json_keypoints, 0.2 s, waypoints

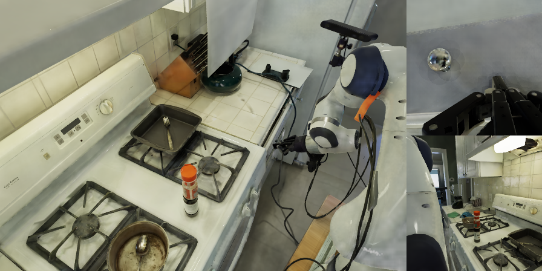R 411 -427 -92, 77 2 -64, 0 100 3, 0. Camera 158 390 781, 45 -54 -71, -76 -64 1
{"arm": {"points": [318.4, -429.8, -16.2, 411.0, -437.4, -92.8, 411.0, -417.3, -92.2]}}

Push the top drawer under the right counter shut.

{"arm": {"points": [344.8, -423.2, -21.2, 436.7, -430.4, -98.6, 436.6, -410.4, -98.0]}}
